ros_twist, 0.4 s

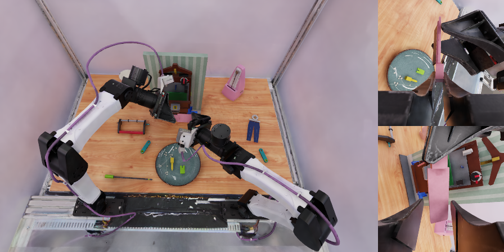R 290 -66 259, 67 72 -20, 47 -21 86, 44. L 285 3 276, -4 -88 -47, -66 -33 67, 11. Camera -120 -49 917, 50 -1 -86, 1 -100 2

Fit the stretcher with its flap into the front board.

right_twist: {linear: {x: 0.001, y: 0.002, z: 0.000}, angular: {x: 0.00, y: 0.00, z: 0.00}}
right_gripper: {position: 0.045}
left_twist: {linear: {x: -0.001, y: 0.000, z: 0.000}, angular: {x: 0.00, y: 0.00, z: 0.00}}
left_gripper: {position: 0.000}
